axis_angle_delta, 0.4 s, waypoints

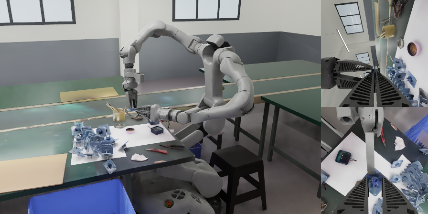R 544 -29 212, 2 24 -97, 79 59 16, 38. L 518 -8 190, 62 -78 -7, 8 15 -99, 2. Camera 965 1620 827, -32 -88 -34, -94 35 0

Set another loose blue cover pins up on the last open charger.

right position: 0.0 -0.3 -0.3; rotation: -0.80 -0.03 -0.60 0.4; gripper: 2.2
left position: 0.0 0.0 0.0; rotation: 0.67 -0.70 -0.26 0.1; gripper: 0.0
